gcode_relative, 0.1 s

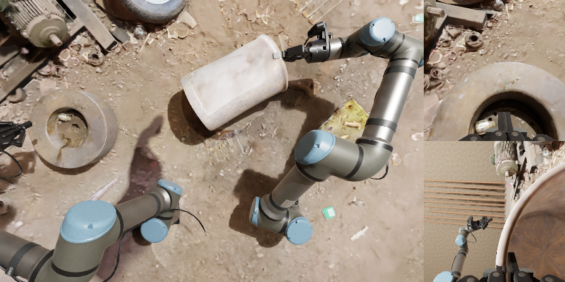R 694 -187 274, -8 100 -2, 1 -2 -100, 7. L 457 738 307, 46 -36 -81, -59 -80 2, 0. Camera 451 17 1110, -8 4 -100, -1 -100 -4

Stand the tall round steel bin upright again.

T1 G91 G1 X-0.5 Y0.9 Z1.2 A-0.3 B-0.2 C0.0 S0.0
T2 G91 G1 X0.0 Y0.0 Z0.0 A0.0 B0.0 C0.0 S0.1
